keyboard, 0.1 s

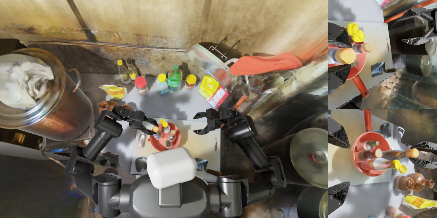R 160 1117 301, -69 73 3, 5 0 100, 70. L -62 1107 271, 73 65 -22, -31 2 -95, 33. Camera 1380, -1 94 34, 100 1 0

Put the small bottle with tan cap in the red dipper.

L> d1 f14 x33
